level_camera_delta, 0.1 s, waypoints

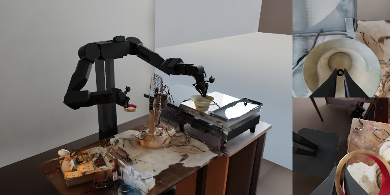R -139 728 1808, 38 79 48, 79 0 -61, 12. L 379 597 1679, 25 93 -28, -75 0 -66, 12. Camera 904, 0 34 94, 100 0 0

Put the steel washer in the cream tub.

R501499500499500500488 L503563495504499503488
